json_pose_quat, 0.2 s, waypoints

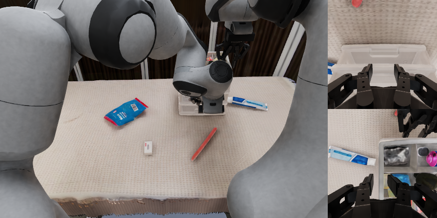R 643 -268 226, 0 0 -100, -2 100 0, 28. L 554 -168 85, 57 1 -83, -1 100 0, 40. Camera -153 -36 675, 75 5 -66, 4 -100 -3
{"right": {"position": [0.643, -0.268, 0.226], "rotation": [0.000, 0.010, -1.000, -0.002], "gripper": 0.028}, "left": {"position": [0.554, -0.168, 0.085], "rotation": [0.296, -0.005, 0.955, 0.001], "gripper": 0.040}}

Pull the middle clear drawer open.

{"right": {"position": [0.644, -0.269, 0.231], "rotation": [0.001, 0.009, -1.000, -0.001]}, "left": {"position": [0.553, -0.166, 0.087], "rotation": [0.298, -0.008, 0.955, 0.001]}}
